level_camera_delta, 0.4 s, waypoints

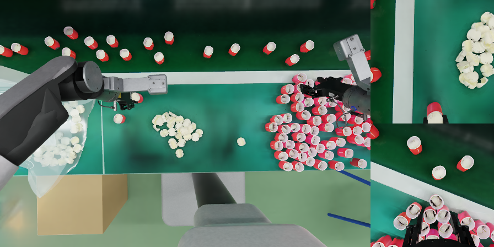R 392 652 118, -14 92 36, 93 0 36, 49. L -154 682 82, 19 98 0, 5 -1 -100, 25. Camera 731, 1 100 0, 100 -1 0

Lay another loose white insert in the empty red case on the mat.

R500500500499499499501 L506501500500502522489
